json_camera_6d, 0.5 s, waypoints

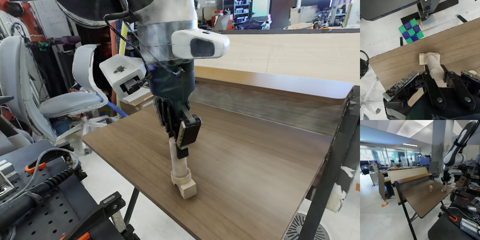R -3 53 382, 8 89 45, -44 -38 81, 30. Camera 326, -9 -89 -45
{"arm": {"position": [-0.003, 0.053, 0.382], "rotation": [-0.895, 0.261, -0.362, -0.440, -0.379, 0.815], "gripper": 0.030}}

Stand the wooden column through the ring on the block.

{"arm": {"position": [0.002, 0.058, 0.387], "rotation": [-0.894, 0.272, -0.357, -0.440, -0.378, 0.814], "gripper": 0.000}}
